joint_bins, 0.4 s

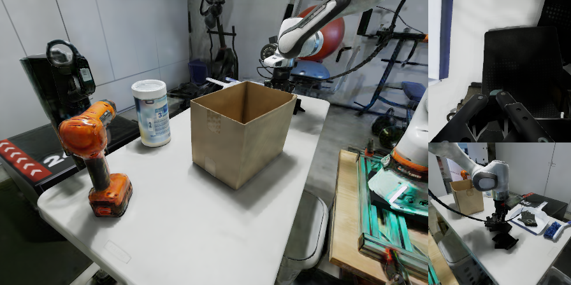R joints -6 9 -18 -128 6 137 -129, 493 -221 58, 0 0 -100, -98 -18 0, 48. Camera 298 749 439, 39 -73 -56, -87 -49 3

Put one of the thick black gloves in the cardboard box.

128 132 128 128 130 132 127 138
